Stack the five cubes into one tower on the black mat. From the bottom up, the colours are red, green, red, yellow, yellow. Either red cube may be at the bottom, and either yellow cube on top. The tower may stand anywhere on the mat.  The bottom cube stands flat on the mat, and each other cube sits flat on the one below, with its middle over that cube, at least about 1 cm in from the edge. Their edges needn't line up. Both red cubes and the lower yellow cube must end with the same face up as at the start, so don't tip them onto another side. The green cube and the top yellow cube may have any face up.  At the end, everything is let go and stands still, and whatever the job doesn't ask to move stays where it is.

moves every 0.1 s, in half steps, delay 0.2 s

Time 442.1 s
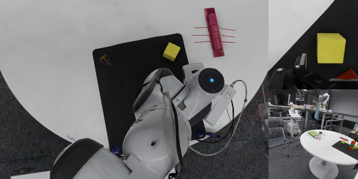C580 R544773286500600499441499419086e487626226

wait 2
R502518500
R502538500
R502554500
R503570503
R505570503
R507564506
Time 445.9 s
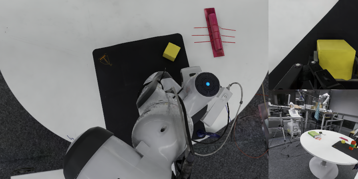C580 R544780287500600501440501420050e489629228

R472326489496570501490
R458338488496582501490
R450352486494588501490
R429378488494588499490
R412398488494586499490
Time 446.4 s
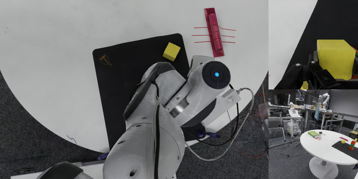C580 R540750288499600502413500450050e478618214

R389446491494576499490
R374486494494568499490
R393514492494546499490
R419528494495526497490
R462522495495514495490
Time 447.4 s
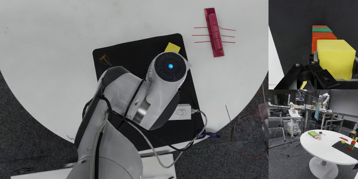C580 R513742288498600500400498497050e466613199

R511498505
R507498504
R505500503
R503500503
hold
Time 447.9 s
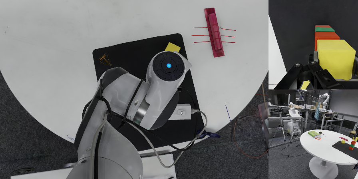C580 R514742288500600500400500499050e467613199

hold
hold
hold
hold
R503510505
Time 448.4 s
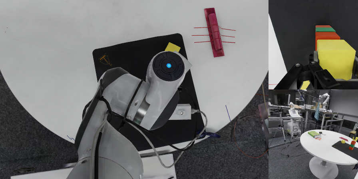C580 R514742288500600500400500499050e467613200

R505520505
R503528505
R503534505
R502534502
R502532502
R500524500
R500516500
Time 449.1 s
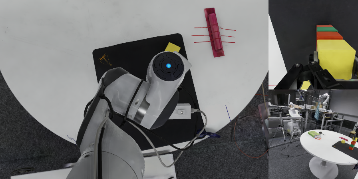C580 R515744289501600500400501499050e467613202

R498512500
R498510500
R498510500
R498510500
R498508500
R498506500
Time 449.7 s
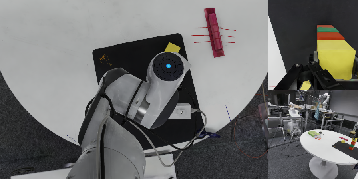C580 R515746289501600500400501499050e468614203

R498504500
hold
hold
hold
R498500500500498502536
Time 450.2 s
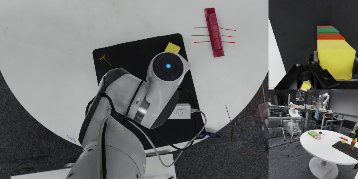C580 R515747289501600499400501499050e468614204

R498500500500498502536
R500500500500498502536
R500500500500500502528
R502472502500500502519
R503442505500500500509
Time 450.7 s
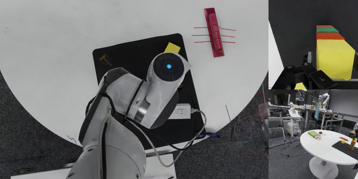C580 R515747289500600500400500499077e468614204

R510414529498504502500
R517394549496506501500
R531432587489520504500
R543480618485532505500
R549550636476544505500
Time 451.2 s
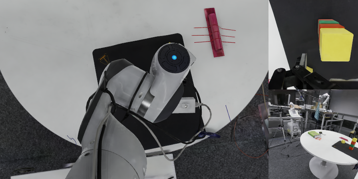C580 R518735295500600501400500501086e469615206

R554604650472552508500
R554644650468556507500
R555660646468558507500
R551662635472550506500
R550656624476542505500
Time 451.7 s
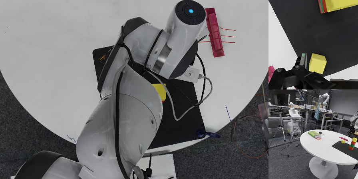C580 R525748318495599490404498529086e477627229

R540626595483530504500
R531596571487518501500
R521552544491512502500
R515518524494508501500
R509496512495508503500
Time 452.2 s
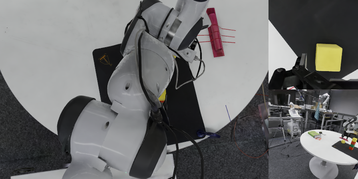C580 R531773333491598483410499544086e485648251

R505488505495508503500
R502488500495508503500
R500492498494508501500
R500498498496506501500
hold
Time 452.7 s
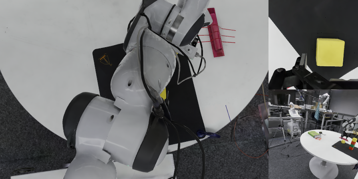C580 R532773335491598483411499545086e486652253

R500504500
hold
hold
hold
hold
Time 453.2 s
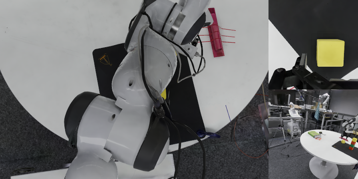C580 R532773335489598481412500547086e487653254

hold
R503498497
R503498497
R500516498
R498536498
R498554500
R500566502
R503562507
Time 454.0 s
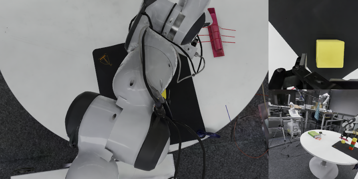C580 R531775334489597480412499547086e487655254

R506552512
R507532514
R509518514505500497500
R509508514505500497500
R508504512505500497500
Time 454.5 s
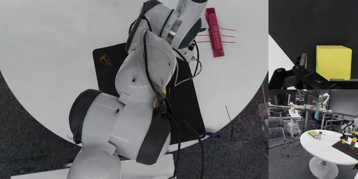C580 R531783333489597479412500547086e488658256

R506506512
R506506510
R505506507
R503506505
R502504502
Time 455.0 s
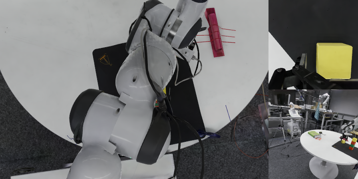C580 R532783335489597480412500547086e488659256

hold
hold
hold
hold
R500498500500500500460
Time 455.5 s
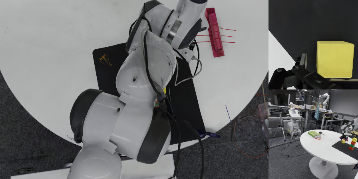C580 R532784335490598481412500547086e488659257

R500498500500500500460
R500498500500498500460
R500498500500498500460
R500498500500498500460
R500498500500498500460
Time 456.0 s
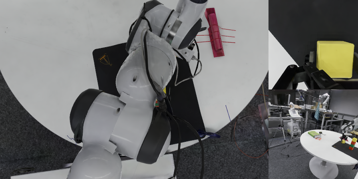C580 R532784335490598481412500547052e488659257

R500498498500498500460
R500498498500498500460
R499474496500498500460
R497450493
R492404480500496500490
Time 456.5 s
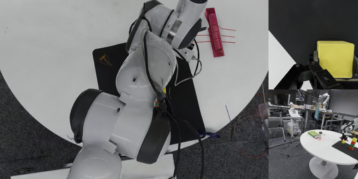C580 R532784335490598481412500547050e488658256

R484362462500492500490
R472334432498482502490
R461322409495474503490
R454324387495466505490
R448334375495460505490
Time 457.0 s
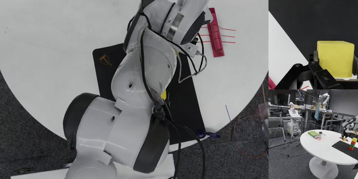C580 R533764334493598483409501541050e485647249

R443346362495456503490
R441356355495454503490
R433370343495456503490
R431382336497458505490
R428418330497466505490
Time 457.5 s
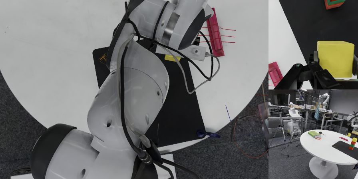C580 R527736317499598480401502516050e477627230

R429450328497474503490
R439488355497482503490
R448514386499490504490
R465518428502494502490
R479516458
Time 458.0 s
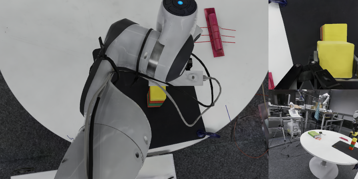C580 R518726293500597478400501501050e470615210

R489508477
R491502486
R492498490
R494496490
R494496490
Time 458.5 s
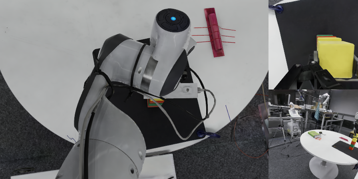C580 R516729289500597478400500500050e468614205

R495496493
R497498495
hold
hold
hold
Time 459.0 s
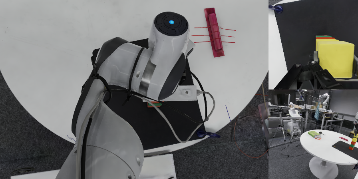C580 R515728288501598479400500499050e467613203

hold
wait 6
R501512504
R503520505
R503528505
R502532502
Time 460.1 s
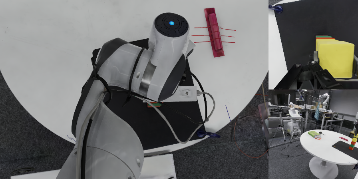C580 R515728288501598479400500499050e467614203

R500530502
R500526500
R500516500
R498510500
R498506500
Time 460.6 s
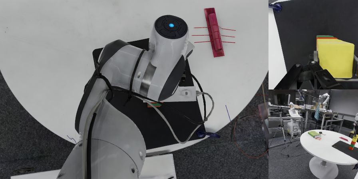C580 R516733288501598479400500499050e468614206

R498504500
R498504500
R498504500
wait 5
R500500502502500500536
R500500502500500500536
R500500500500500500536
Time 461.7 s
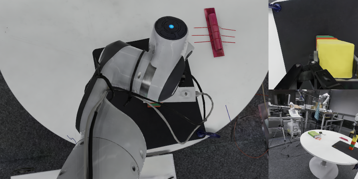C580 R516734288500598479400500499050e468614206

R500500500500500500528
R498470498500500500519
R497440495500500500509
R487394476
R475354455
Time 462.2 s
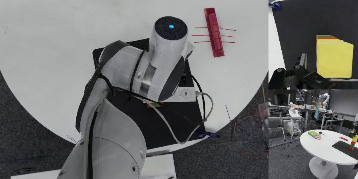C580 R516733289501598480400500499086e467614204

R468362441
R466386435
R473430447
R482466461
R488490471
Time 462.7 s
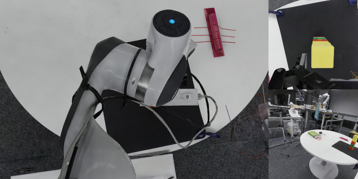C580 R513714284500598481400500500086e464612194

R493498478494498501500
R494498480494498501500
R495494485
R497492487
R500492492
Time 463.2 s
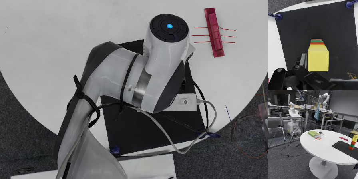C580 R511712281499598480400499499086e462612189

R501492494
R503494497
R502496498
hold
hold
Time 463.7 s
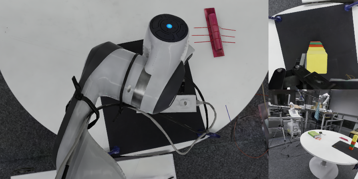C580 R510711280499598479400499499086e462612189

hold
hold
hold
hold
hold
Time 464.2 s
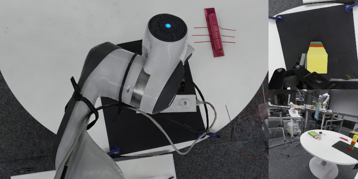C580 R511711280500598479400499498086e462612188

hold
hold
hold
hold
hold
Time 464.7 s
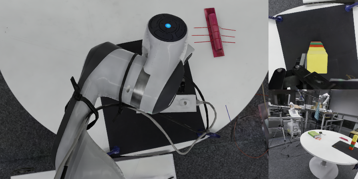C580 R511711280500598479400499498086e462612188

hold
hold
hold
hold
hold
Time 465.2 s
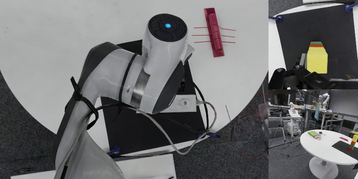C580 R511711280500598479400499498086e462612188

done
